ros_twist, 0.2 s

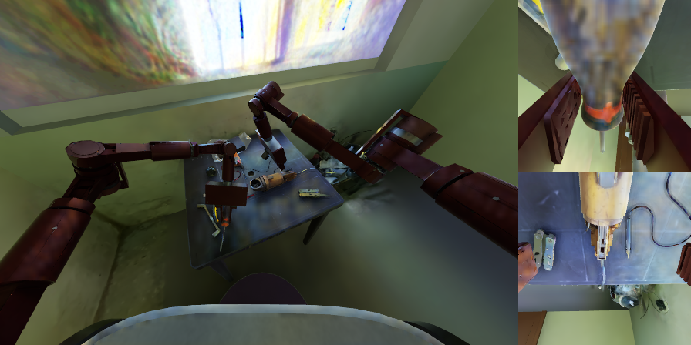R 642 -74 184, 16 -30 -94, 91 40 3, 92. L 406 154 73, -54 12 -83, 1 -99 -15, 26. Base. Camera 141 -1 663, 67 2 -74, 1 -100 -2

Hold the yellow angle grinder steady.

right_twist: {linear: {x: 0.000, y: 0.000, z: 0.000}, angular: {x: 0.00, y: 0.00, z: 0.00}}
right_gripper: {position: 0.092}
left_twist: {linear: {x: -0.056, y: -0.016, z: -0.011}, angular: {x: -0.24, y: -0.19, z: -0.64}}
left_gripper: {position: 0.000}
cmd_vel: {linear: {x: 0.000, y: 0.000}, angular: {z: 0.00}}
